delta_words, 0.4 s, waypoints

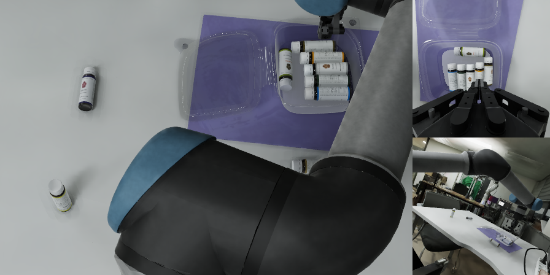R 199 906 695, 0 100 0, -1 0 100, 1. Camera 1007, 0 88 48, 100 0 0

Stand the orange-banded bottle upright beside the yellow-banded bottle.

R left 13 down 55 near 1 tipaway 0 close 1
